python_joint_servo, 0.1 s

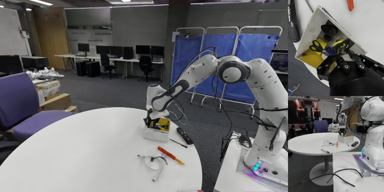R joints 23 39 -11 -100 7 139 33, 651 139 71, 1 -4 -100, 42 91 -4, 40. Camera 147 882 681, 58 -73 -37, -77 -63 4
arm.servo_j([0.402, 0.684, -0.196, -1.750, 0.124, 2.433, 0.584])
arm.gripper.move(0.040)

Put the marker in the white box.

arm.servo_j([0.385, 0.683, -0.183, -1.751, 0.132, 2.443, 0.558])
